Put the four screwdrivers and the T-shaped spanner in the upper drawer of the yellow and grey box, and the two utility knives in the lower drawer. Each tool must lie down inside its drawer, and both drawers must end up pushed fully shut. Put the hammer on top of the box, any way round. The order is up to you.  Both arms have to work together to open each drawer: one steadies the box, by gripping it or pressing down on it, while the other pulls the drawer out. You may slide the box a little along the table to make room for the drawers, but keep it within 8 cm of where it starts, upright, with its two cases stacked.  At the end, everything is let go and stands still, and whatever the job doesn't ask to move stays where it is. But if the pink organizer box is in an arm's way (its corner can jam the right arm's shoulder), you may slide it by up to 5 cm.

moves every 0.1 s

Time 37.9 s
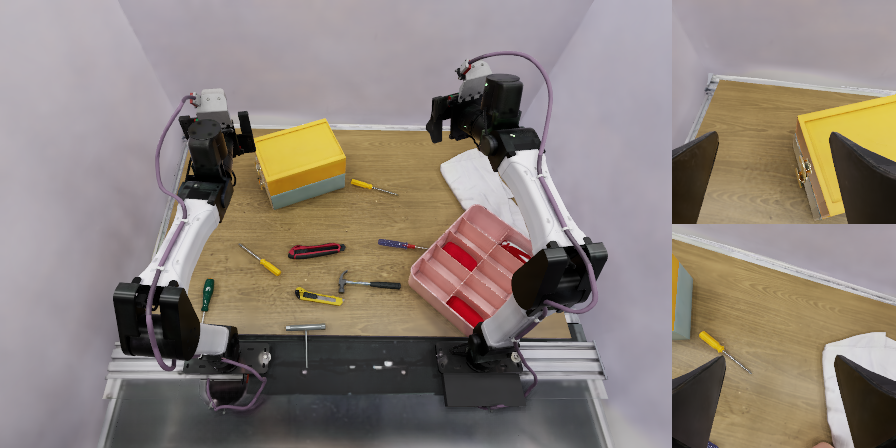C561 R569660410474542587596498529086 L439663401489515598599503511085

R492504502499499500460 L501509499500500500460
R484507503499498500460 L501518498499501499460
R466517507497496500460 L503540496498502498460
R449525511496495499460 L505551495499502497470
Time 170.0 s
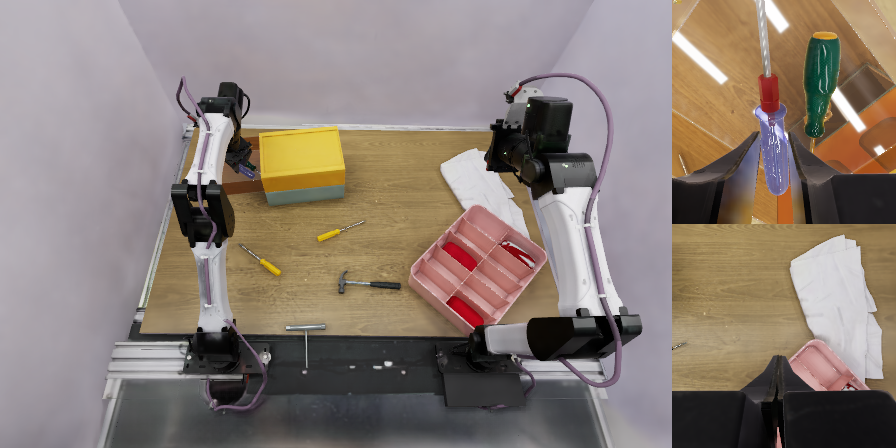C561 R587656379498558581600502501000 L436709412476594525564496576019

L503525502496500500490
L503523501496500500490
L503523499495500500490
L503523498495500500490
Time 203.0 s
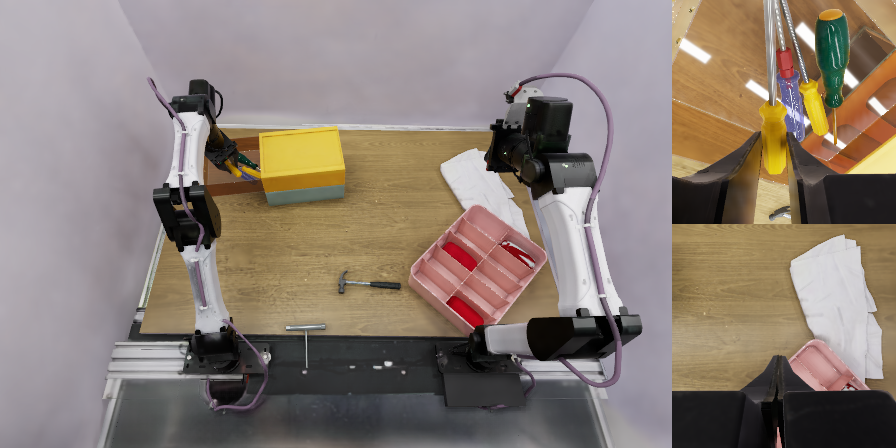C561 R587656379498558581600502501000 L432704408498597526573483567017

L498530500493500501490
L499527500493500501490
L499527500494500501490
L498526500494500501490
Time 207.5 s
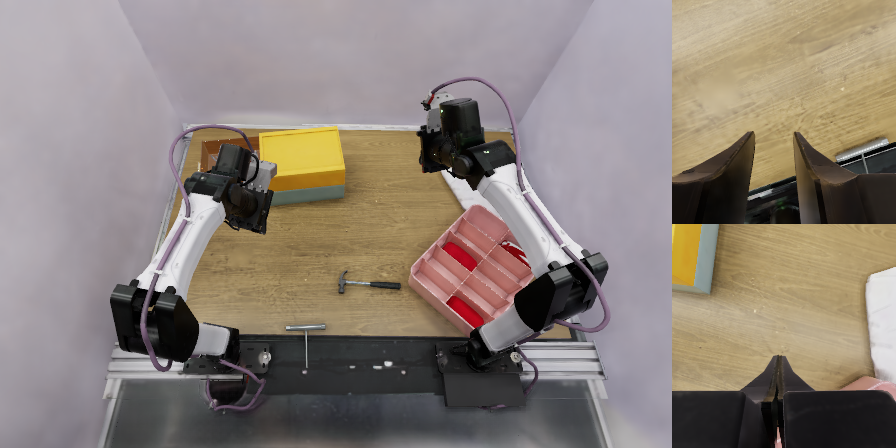C561 R553673391479564574596501527000 L457697352525591533590491458028

R438516536503491501500 L536535441501544503500
R438511537504490502500 L535536439500543503500
R437510536504490502500 L535535438500542503500
R436512535503490502500 L534535437499542503500
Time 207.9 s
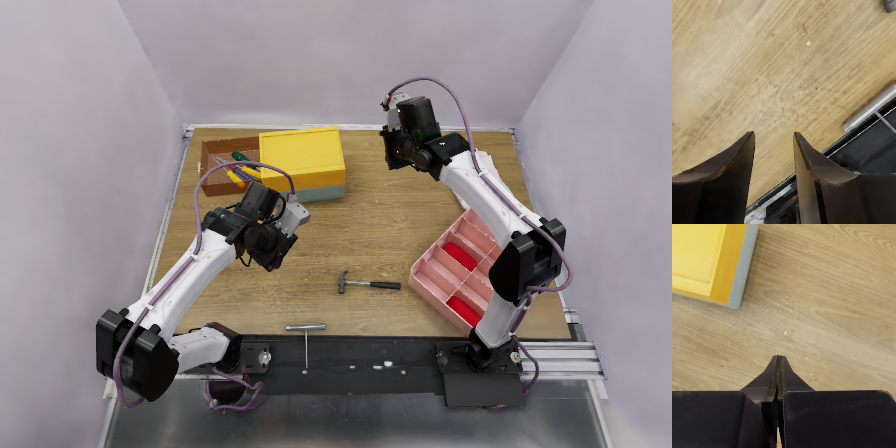C561 R534681400471565570593501537000 L467705334532592523564497423028

R434515533502489501500 L533535436499541503500
R433517531502488501500 L530536435499540504500
R434519530501487501500 L528537436499538505500
R435520528500486500500 L526536438500536506500
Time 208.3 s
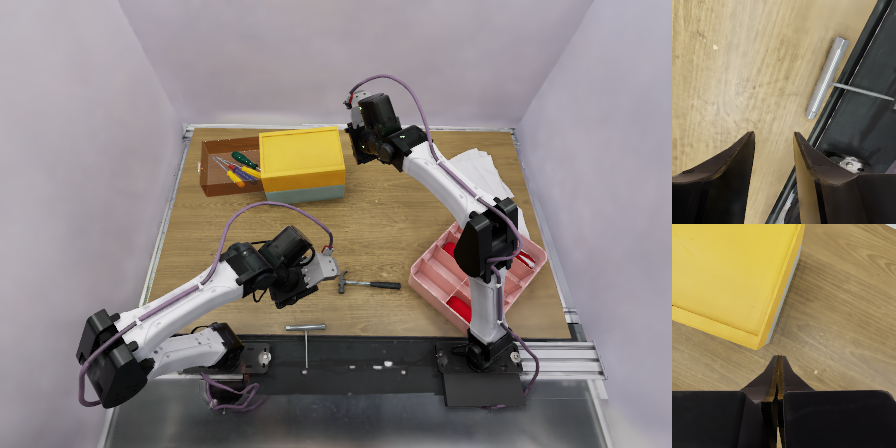C561 R514688410464564567589501546000 L477713315537592509524500403028

R448515521500488500500 L520531452500528506500
R460514512499490499500 L515526464500520505500
R479510501498493498500 L507520481499509505500
R489503498498496499500 L501518491498503505500
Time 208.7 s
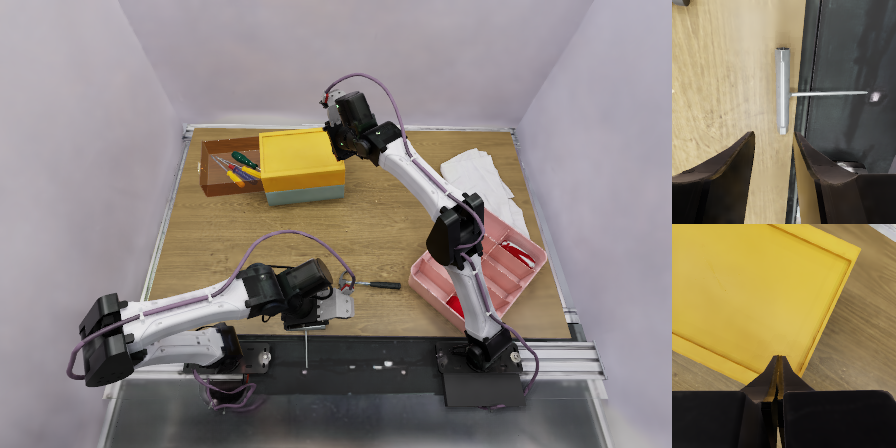C561 R502692415458564564585502553000 L483716306537593503500503400028

R495500496499497499500 L497516495497499505500
R496500496 L495516495497499505500
R496502497 L494516495496499505500
R496502497 L494516494496499505500
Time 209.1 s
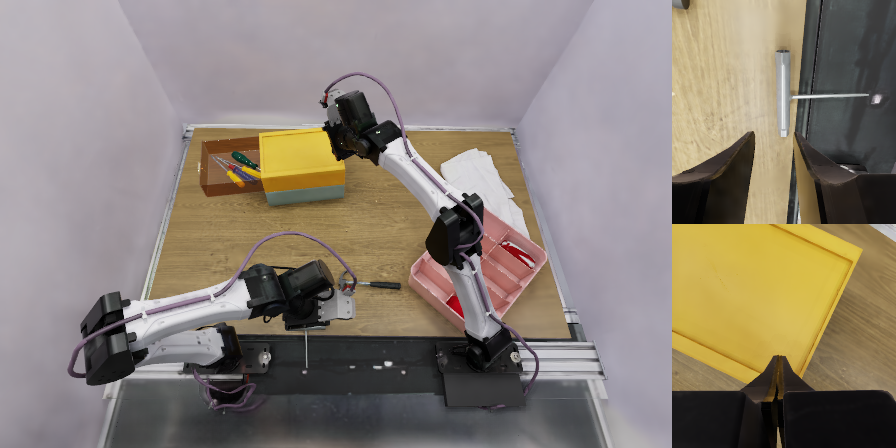C561 R502692415458564564584502554000 L483717306536593503500503400028

R496501497 L494514494496499505500
R496501498 L497508496497499502500
R496501499 L500502497
R498502500 L501500498
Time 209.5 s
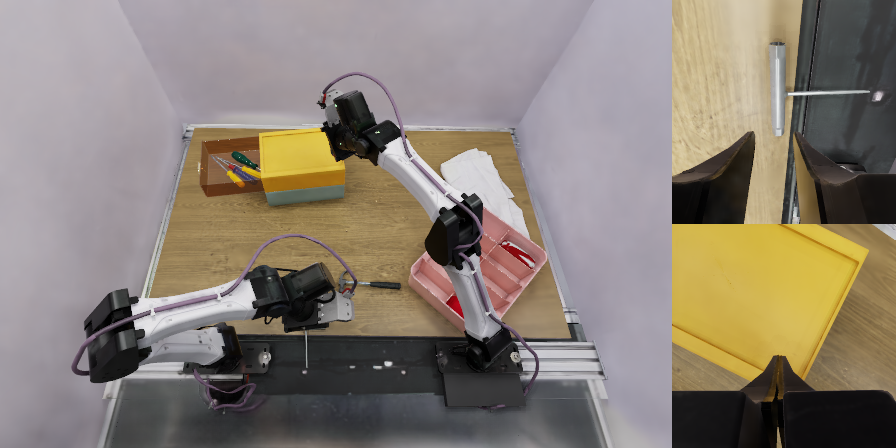C561 R501692414457565563583501555000 L482720305533594502501501400028

R500502500 L501499498
L501499498
L500499498
hold
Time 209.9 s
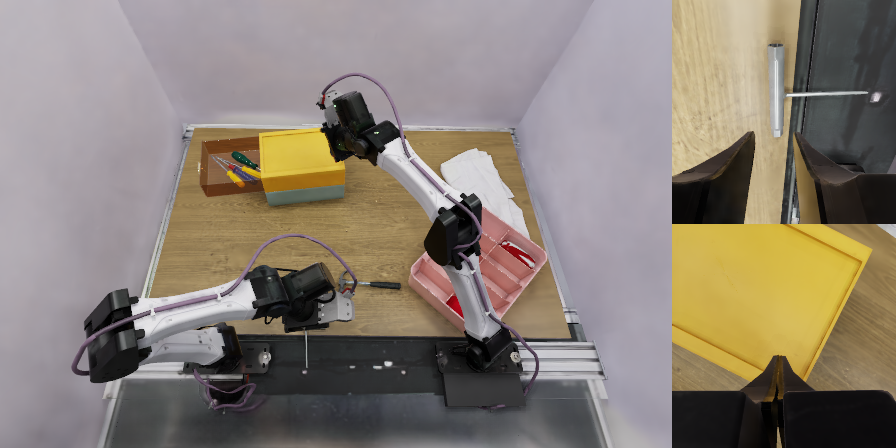C561 R501692414457565563583501555000 L482720305533594501501501400028

hold
hold
hold
hold
L505510502500500500508
